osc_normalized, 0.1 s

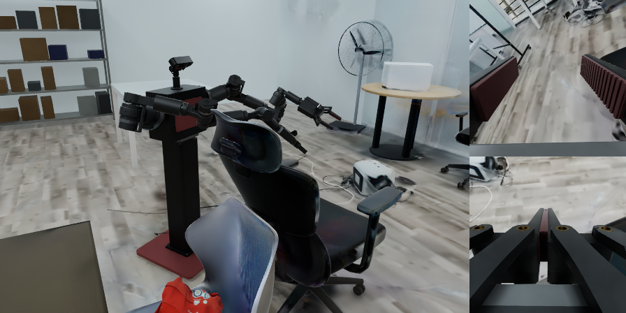R 596 297 742, 47 59 -66, 78 -63 0, 0. L 740 365 907, 91 3 -41, -21 -83 -52, 70. Camera 1330 -1475 1393, -53 78 -34, 83 56 0

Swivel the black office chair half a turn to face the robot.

[-0.003, 0.001, -0.037, 0.000, 0.000, 0.000, 1.00, 0.000, 0.000, 0.000, 0.000, 0.000, 0.000, -0.64]
